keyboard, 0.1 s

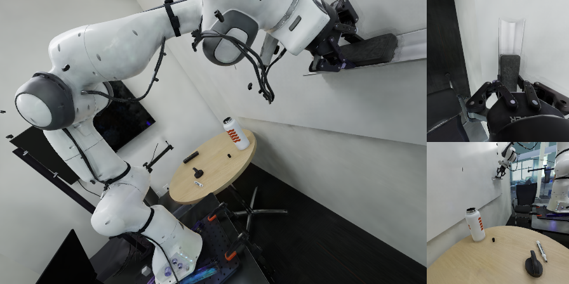R 257 163 436, 56 78 27, 73 -62 29, 48. Camera 585, -24 36 90, 84 55 0

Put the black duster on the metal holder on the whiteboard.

> x35
